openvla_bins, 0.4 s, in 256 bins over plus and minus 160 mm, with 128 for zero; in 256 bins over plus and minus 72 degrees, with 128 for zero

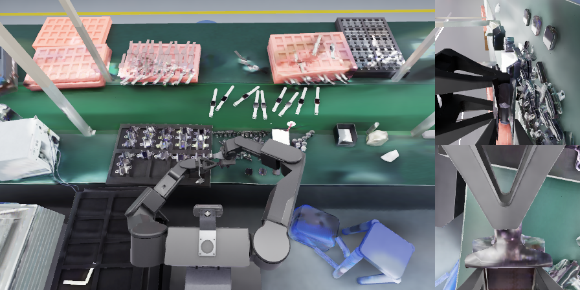R 40 96 1338, -15 49 86, -16 -87 47, 36. L -15 105 1331, 98 -7 21, -15 49 86, 13. Camera 1352, -2 -47 -88

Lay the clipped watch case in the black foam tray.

128 128 128 128 128 128 67 109 129 124 128 128 128 80
